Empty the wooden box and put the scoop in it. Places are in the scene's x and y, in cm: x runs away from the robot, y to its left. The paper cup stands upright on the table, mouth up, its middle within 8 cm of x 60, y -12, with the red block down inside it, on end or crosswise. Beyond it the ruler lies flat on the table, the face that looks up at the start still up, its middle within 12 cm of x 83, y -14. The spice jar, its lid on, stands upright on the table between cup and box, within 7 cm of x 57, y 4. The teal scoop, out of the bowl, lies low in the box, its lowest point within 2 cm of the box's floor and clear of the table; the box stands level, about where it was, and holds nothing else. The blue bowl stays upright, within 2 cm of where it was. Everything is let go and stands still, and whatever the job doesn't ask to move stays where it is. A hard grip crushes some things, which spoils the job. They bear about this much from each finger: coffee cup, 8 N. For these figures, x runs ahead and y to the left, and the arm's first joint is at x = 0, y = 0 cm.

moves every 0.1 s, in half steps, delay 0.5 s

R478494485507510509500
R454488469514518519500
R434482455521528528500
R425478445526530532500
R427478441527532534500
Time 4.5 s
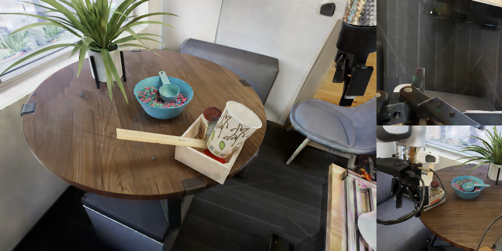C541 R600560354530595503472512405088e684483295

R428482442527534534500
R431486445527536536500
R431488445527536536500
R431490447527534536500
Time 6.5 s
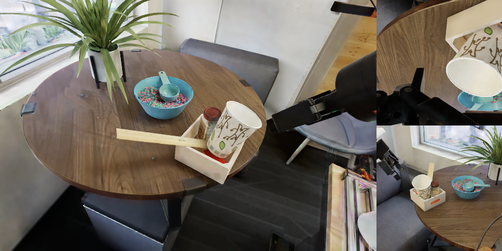C541 R551555319482581555409507459088e682491272

R469494492507510509500
R469494492507510509500
R471494493507508509500
R476494495506506507500
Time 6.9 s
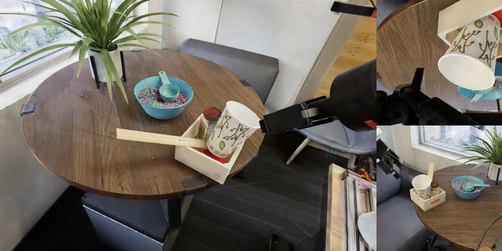C541 R548555318480578559407504464088e680491269

R481494499505504504500
R485494500
R487492501
R487494501
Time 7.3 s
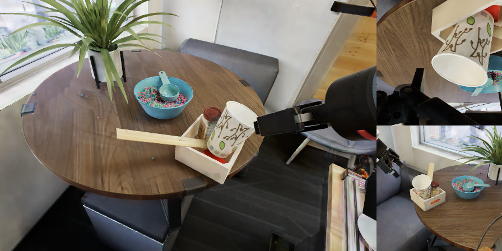C541 R545555316480576562405501468088e678492267

R487494501
R488496502
R493498502
hold
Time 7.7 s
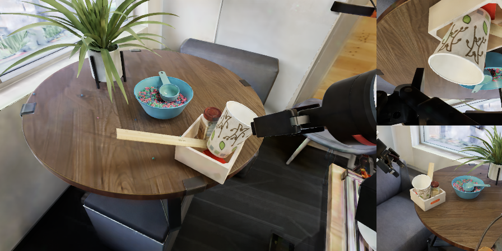C541 R544555316480575563405501469088e677492267

hold
hold
hold
hold
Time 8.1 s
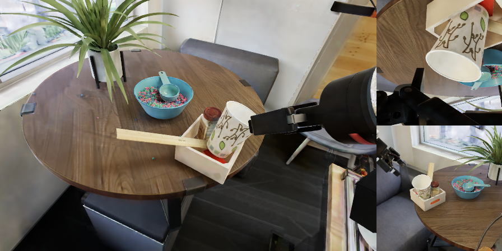C541 R543555316480574564405500470088e676492267

R503514510505500515500
R505530521511502528500
R508544533517504539500
R518550542521506545500
R518550548522508547500
R515546555524508548500
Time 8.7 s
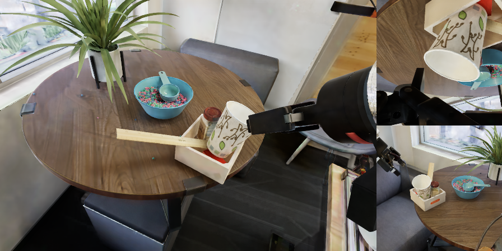C541 R542555316479574564405499470088e676492266

R502544561524508542500
R491542565522506537500
R493526555516504526500
R490518552511504515500
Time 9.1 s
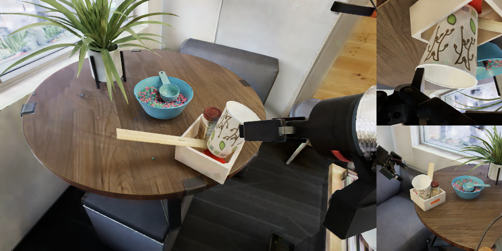C541 R540563319467566568406482471088e677497261

R488510547507502509500
R486510540506500507500
R491506533504500506500
R493506529
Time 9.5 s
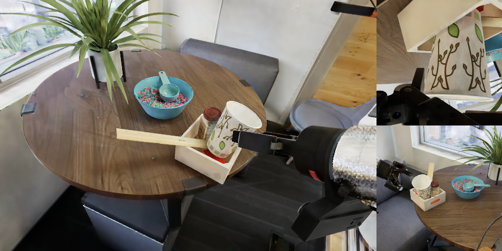C541 R539572325458553574410468472088e675504251

R493504523
R494502521
R494502521
R493500523
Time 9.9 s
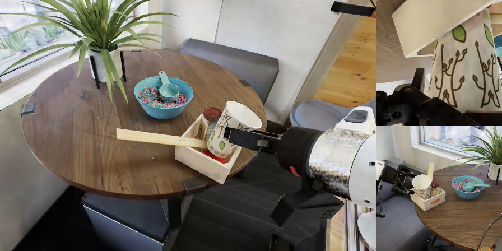C541 R537575331458551575410466472088e669508247

R493502523
R492500520
R494498515
R496494509
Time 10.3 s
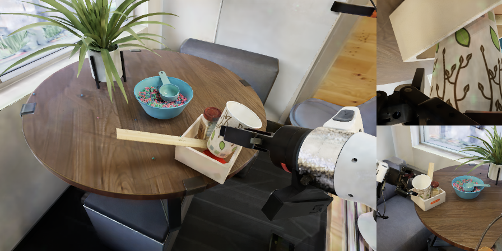C541 R536576333457551575410466472088e665508246

R498492506
R498490506
R498490506
R500492506
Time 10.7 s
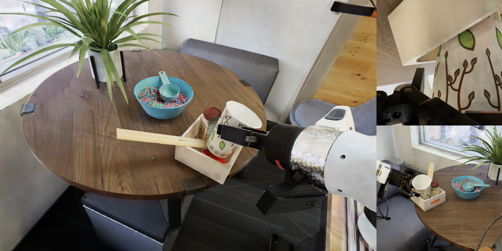C541 R535578336457551575410466472088e662508245

R502494505
R503498503
hold
hold
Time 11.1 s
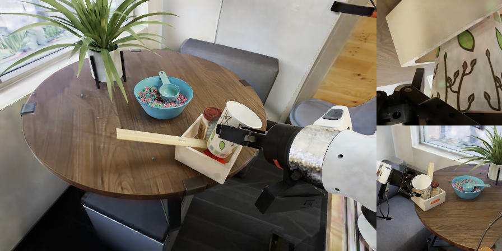C541 R534578336457550575411465472088e662509245

R504504501
R502504501
hold
hold
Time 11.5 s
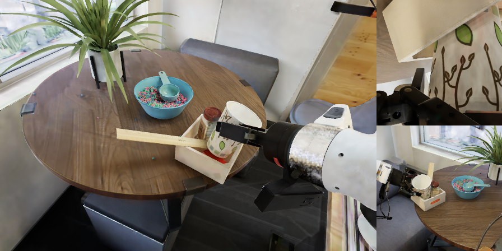C541 R534576336456549576411465471088e662510244

hold
R501500498500500500494
R501500498500500500494
hold
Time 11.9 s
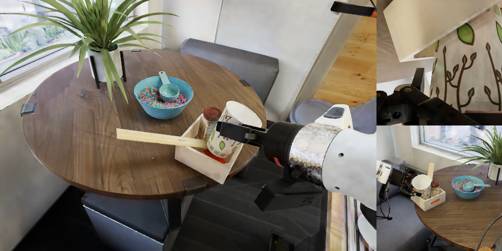C541 R534577337456549576411465471088e662510244

hold
hold
hold
hold
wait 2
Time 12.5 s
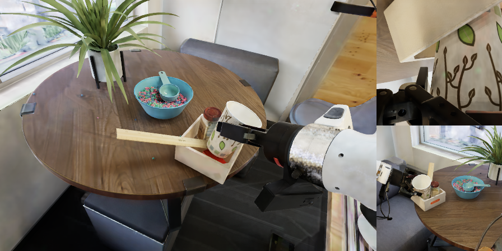C541 R534577336456549576411465471082e663509245

hold
R508478501
R516456502
R526424506500500496500
R535404509502502490500
R541384512504502480500
R541372512504504474500
R536386534503504471500
R530408555502504468500
R522452582501502470500
R516488596498502473500
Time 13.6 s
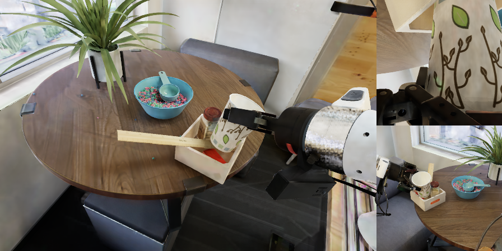C541 R537564337457548577411465472082e669508247

R510510605497502475500
R503514579497500480500
R497514578497498481500
R496512582498498482500
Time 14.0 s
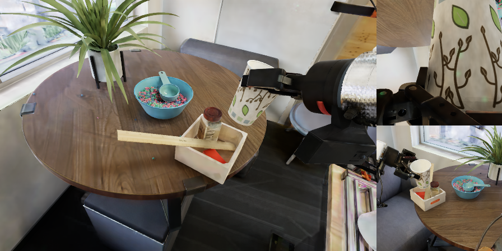C541 R543548343463549579407475473082e675504251

R497512594498498482500
R496508576498498484500
R496514580498498484500
R495516584498498484500
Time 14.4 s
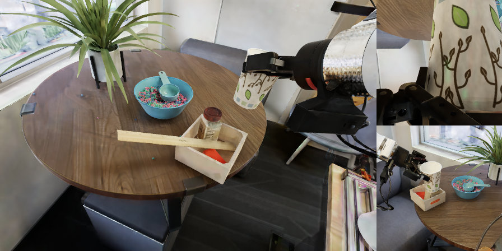C541 R545549355470551581405482475082e669501253

R497520594498498484500
R494518575497498486500
R491522576496496488500
R491526578496496488500
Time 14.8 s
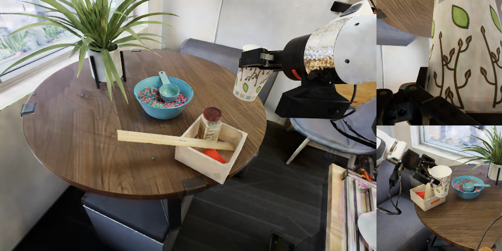C541 R546551367474552582404488476082e662498256

R494530590498496488500
R493524572497496490500
R494528575497498492500
R493530577497498492500
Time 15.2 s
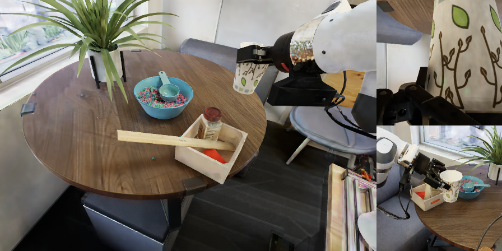C541 R548553378477552582403492477082e654495260

R493534588499498491500
R493526572498498493500
R495532573
R493538572497498497500
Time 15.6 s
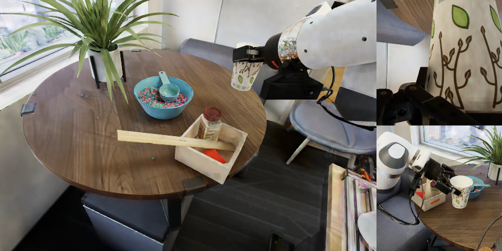C541 R548558389478553582403495477082e645494264

R494540571
R494554560
R492556548
R492554536
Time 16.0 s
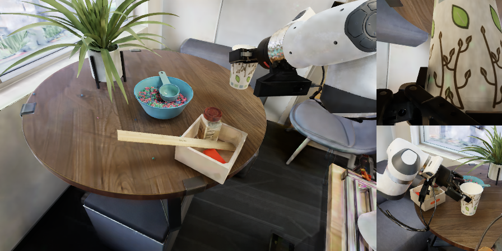C541 R549563399480554582403499477082e636493269

R492544527
R495532519
R494522515507502498500
R494516515507502498500
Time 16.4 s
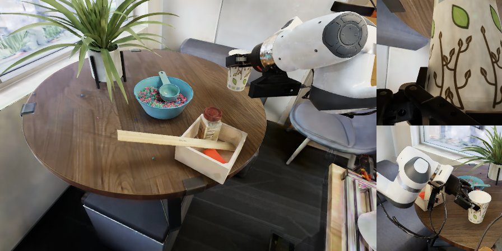C541 R549572407480555581403500476082e626495274

R495510513506502500500
R495508513
R494508515
R497508514
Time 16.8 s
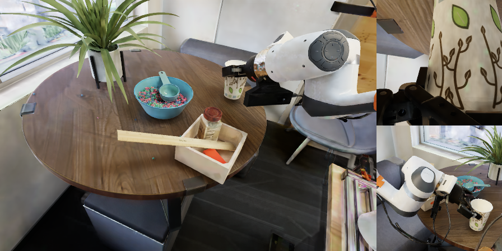C541 R549580408480557580403499476082e619498276

R497506514
R497500514
R496496511
R496492511
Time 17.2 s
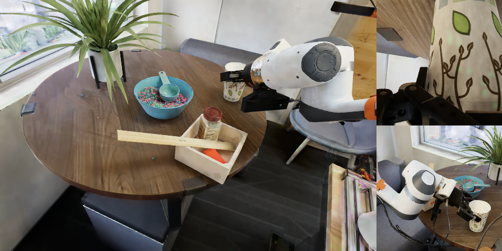C541 R549583408480556581403501476082e615501275

R496492511
R496490511501500503506
R496490511501500503506
R496492511
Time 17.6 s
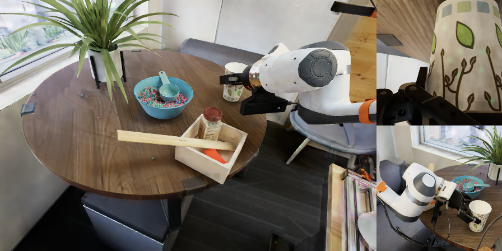C541 R549585409481555581403501476082e613503274

R495492507
R496494505
R495496502
hold
